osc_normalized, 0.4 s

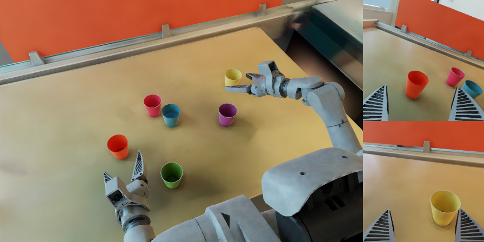R 607 -285 125, 80 29 -53, 33 -94 -1, 119. L 357 263 169, 93 1 -37, 13 -94 31, 119. Camera -57 209 903, 56 -20 -80, -34 -94 0

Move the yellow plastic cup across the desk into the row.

[0.212, -0.219, -0.028, -0.004, 0.001, -0.001, -1.00, 0.000, 0.000, 0.000, 0.000, 0.000, 0.000, -0.98]
